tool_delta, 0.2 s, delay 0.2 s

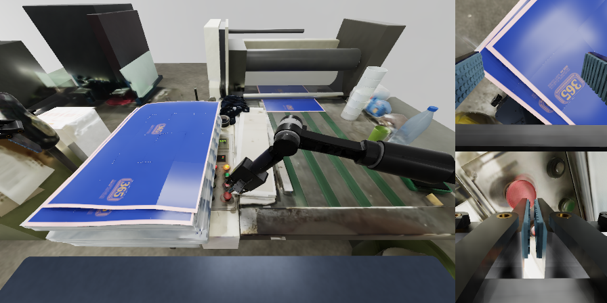R 7 567 349, -38 90 21, -80 -43 42, 4. L -497 270 243, -1 96 29, 74 -19 65, 84. Base. Camera 647, 0 70 71, 100 1 0

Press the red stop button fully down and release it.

R499502509500500500496 L500500500 B500500500
